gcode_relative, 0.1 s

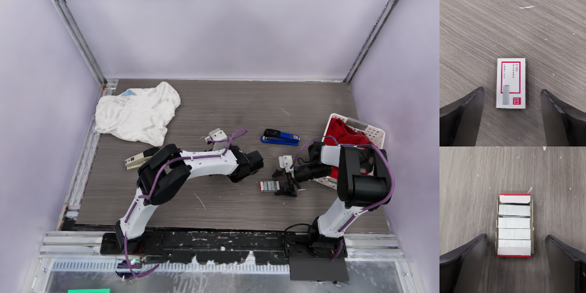R 216 -194 23, -5 86 -50, 100 6 0, 68. L 303 34 56, 73 46 -51, 53 -85 -1, 61. Camera -166 -1 948, 50 2 -86, 1 -100 -1

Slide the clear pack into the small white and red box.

T1 G91 G1 X0.2 Y-0.2 Z-0.3 A0.0 B0.0 C0.0 S68.4
T2 G91 G1 X0.0 Y0.0 Z0.0 A0.0 B0.0 C0.0 S62.2
